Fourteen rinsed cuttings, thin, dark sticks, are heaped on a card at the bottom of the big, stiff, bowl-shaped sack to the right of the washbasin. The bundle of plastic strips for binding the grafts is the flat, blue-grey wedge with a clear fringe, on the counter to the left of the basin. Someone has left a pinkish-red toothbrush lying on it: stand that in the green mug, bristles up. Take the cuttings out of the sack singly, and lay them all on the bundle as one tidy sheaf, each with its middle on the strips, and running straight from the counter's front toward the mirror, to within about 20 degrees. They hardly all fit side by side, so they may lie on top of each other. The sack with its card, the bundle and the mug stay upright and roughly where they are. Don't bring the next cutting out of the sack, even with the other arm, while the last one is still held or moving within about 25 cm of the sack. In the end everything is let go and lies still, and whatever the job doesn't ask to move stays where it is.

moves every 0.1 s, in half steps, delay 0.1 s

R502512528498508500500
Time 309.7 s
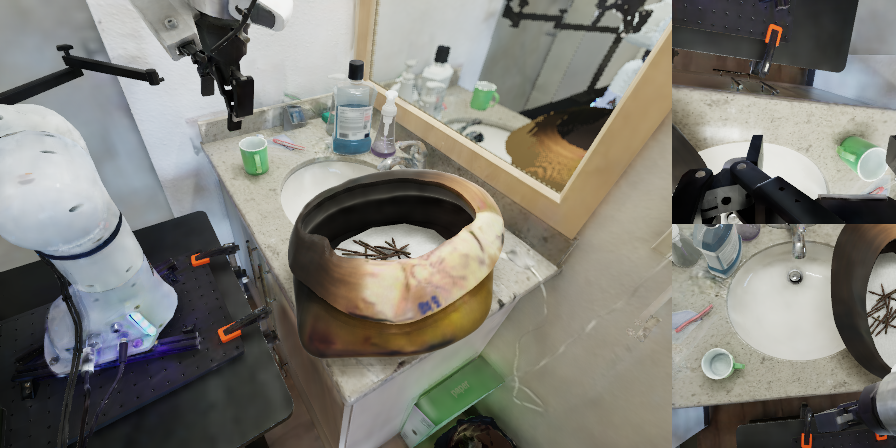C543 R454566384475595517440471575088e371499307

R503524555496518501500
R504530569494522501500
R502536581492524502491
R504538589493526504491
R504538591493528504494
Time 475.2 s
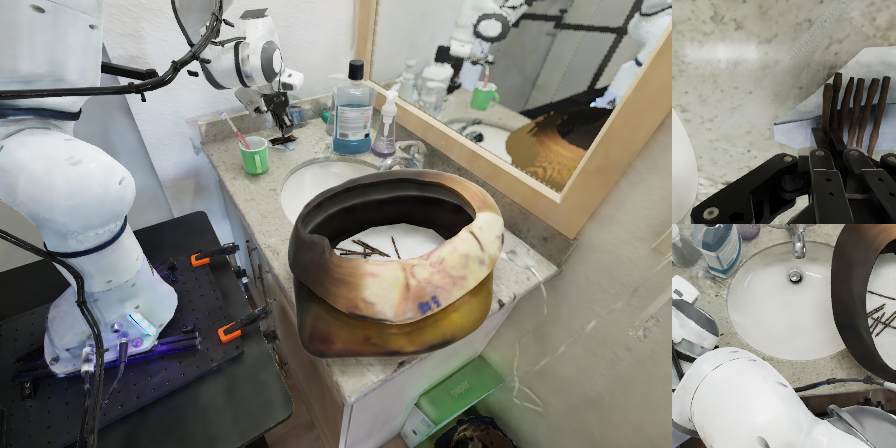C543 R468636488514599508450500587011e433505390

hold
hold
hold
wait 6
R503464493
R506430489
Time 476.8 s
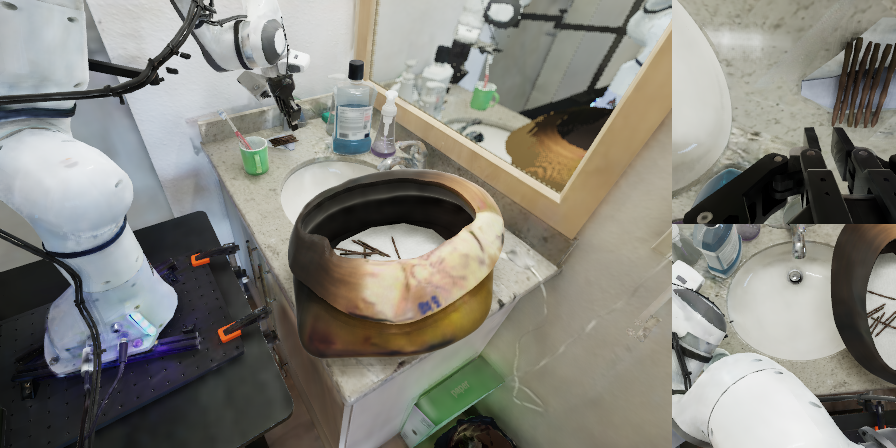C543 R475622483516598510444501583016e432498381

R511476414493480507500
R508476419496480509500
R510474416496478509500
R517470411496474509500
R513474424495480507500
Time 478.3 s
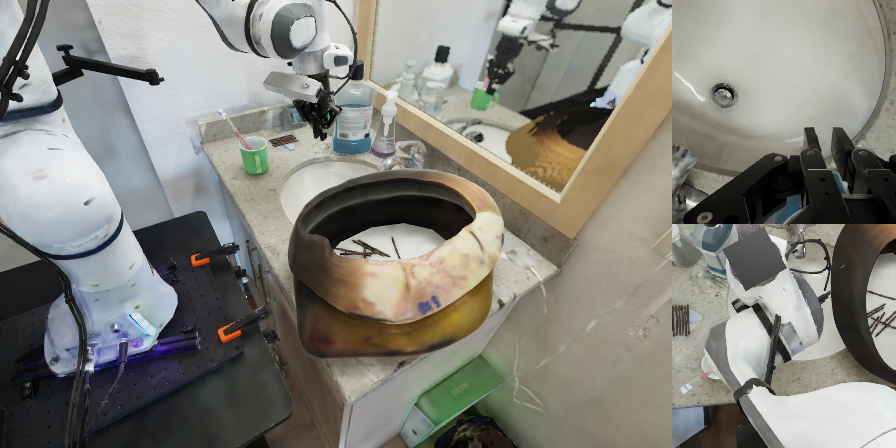C543 R496607443510599506417505555016e425486356

R522468418499474506500
R517474431499480506500
R518472429499478506500
R518472427500476508500
R517474433500478508500
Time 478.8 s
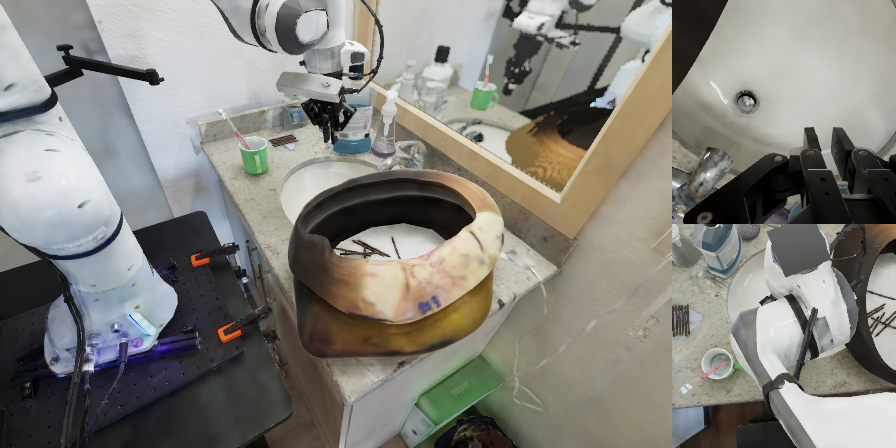C543 R503603431508600505410505544016e423484351

R522472426500476508500
R525472423499476506500
R519476433501478506500
R522476430501476506500
R522478428502474508500
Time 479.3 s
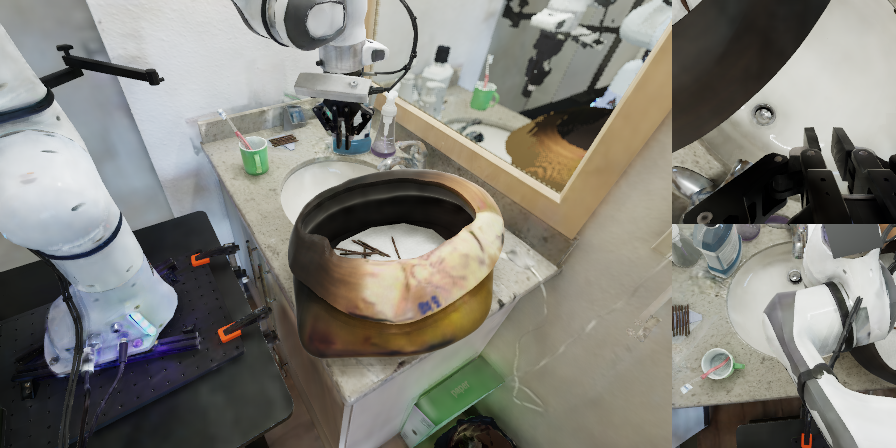C543 R510598417507600503405505531016e421484347

R520480437502476508500
R523482434502474508500
R527480431501472506500
R524482440501474506500
R530482437501472506500
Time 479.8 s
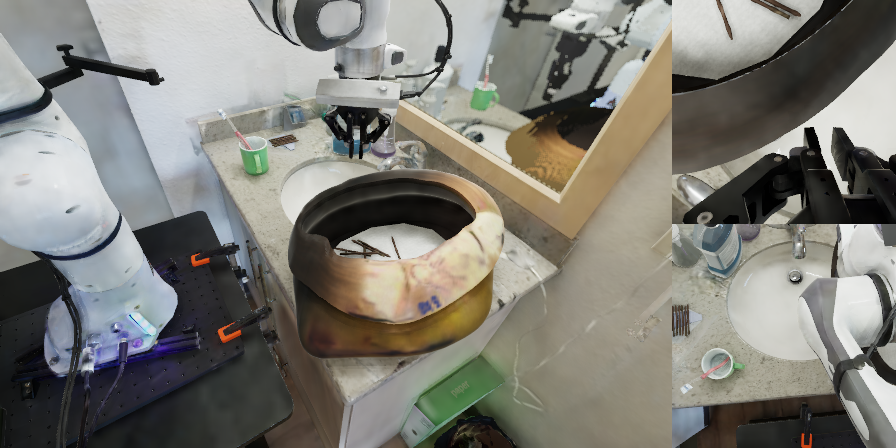C543 R516596403505600502401504516016e420483343

R535484434499470506500
R533486440499472506500
R538494435499472506500
R541502432499470506500
R539506441497472505500
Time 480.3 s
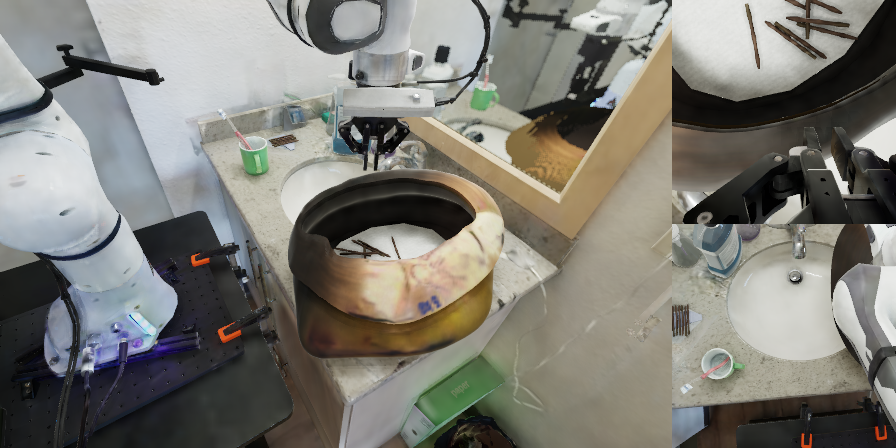C543 R522594390503600501400503500016e421483341

R541526443497476505500
R539540449497478505500
R539546453497482505500
R535536470498486502500
R533536481500490500500
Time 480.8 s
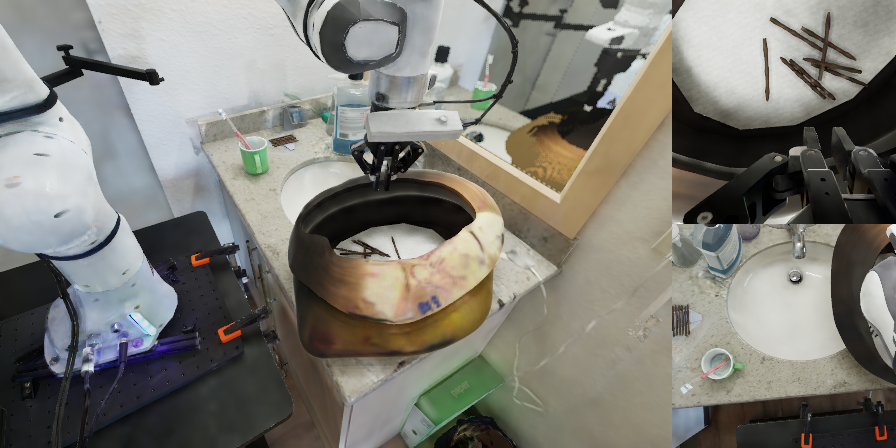C543 R527599378500600500401500488016e424484342

R530534488500492500500
R527534490502494500500
R525532491
R523528491
R521526494
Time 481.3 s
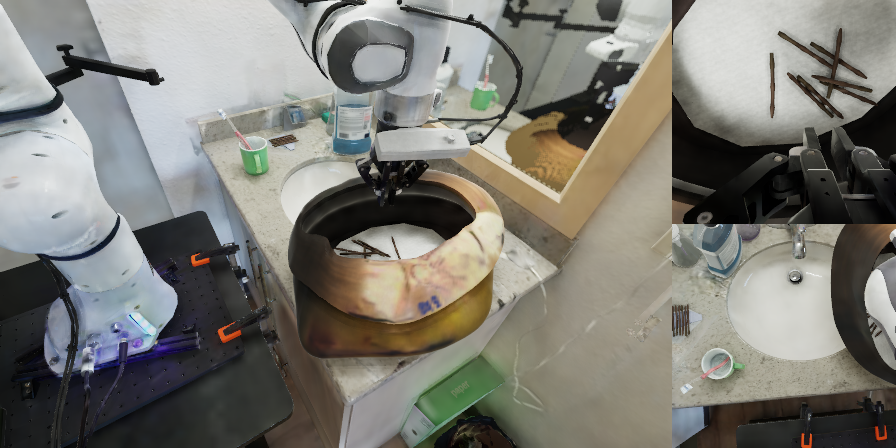C543 R529604375500600499401500485016e428485343

R519524494502496500500
R518522496
R518522496
R516518497
R514514499
